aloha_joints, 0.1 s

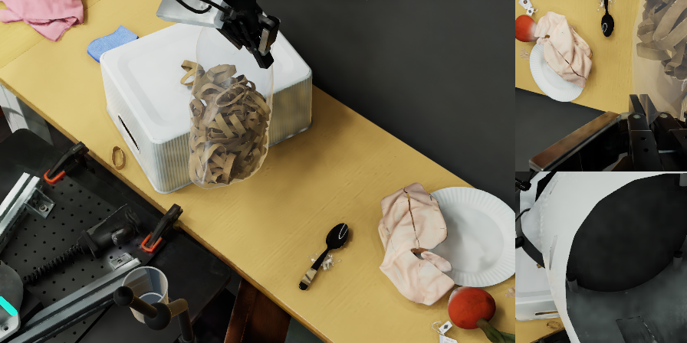R joints -1 -6 -11 -125 -32 127 4, 530 -200 379, 10 -43 -90, -1 90 -43, 5. Camera -137 -742 1287, 44 37 -82, 64 -77 0
[-0.020, -0.107, -0.192, -2.179, -0.553, 2.213, 0.062, 0.06]

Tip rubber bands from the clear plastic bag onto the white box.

[-0.022, -0.105, -0.188, -2.177, -0.552, 2.212, 0.064, 0.00]
